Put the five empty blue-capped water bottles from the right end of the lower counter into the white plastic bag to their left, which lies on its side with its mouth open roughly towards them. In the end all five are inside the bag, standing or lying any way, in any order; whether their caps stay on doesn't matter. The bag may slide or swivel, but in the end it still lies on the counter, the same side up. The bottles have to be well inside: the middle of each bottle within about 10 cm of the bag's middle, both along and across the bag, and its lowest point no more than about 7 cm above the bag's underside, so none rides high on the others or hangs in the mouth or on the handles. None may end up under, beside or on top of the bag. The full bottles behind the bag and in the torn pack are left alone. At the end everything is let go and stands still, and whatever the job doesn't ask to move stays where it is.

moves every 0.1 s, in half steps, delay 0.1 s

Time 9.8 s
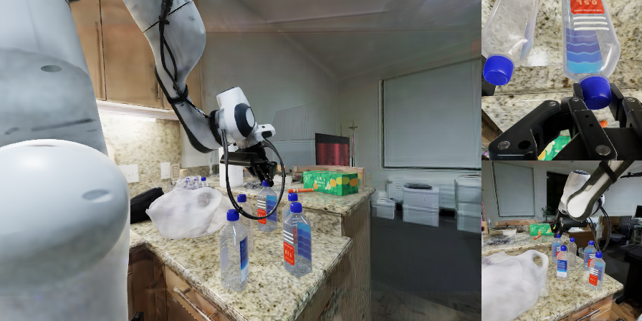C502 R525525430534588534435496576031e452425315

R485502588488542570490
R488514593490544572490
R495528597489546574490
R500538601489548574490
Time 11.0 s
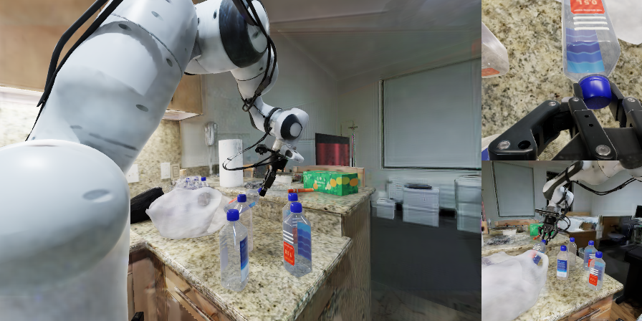C502 R519540451450586511515496599031e491446345

R485516573500524534490
R483504562502516521490
R486492550505510512490
R489486543506506508490
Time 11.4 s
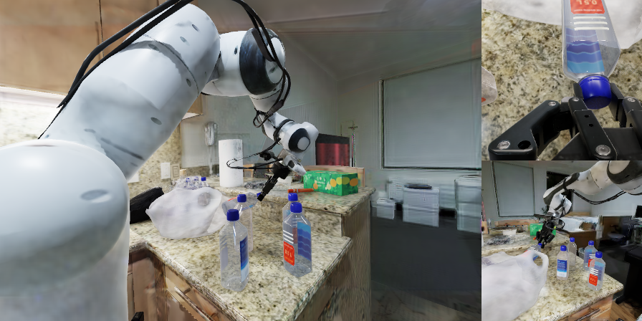C502 R518544455441580512524502597031e496453349

R492486539506504506490
R493490536506504506490
R493492536506504506490
R493494536506504506490
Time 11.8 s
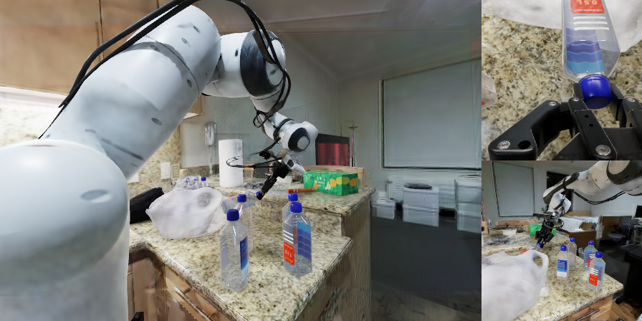C502 R517543456441579513524502597031e497454350

R495498530505504504490
R497500522
R500502513
R505502506
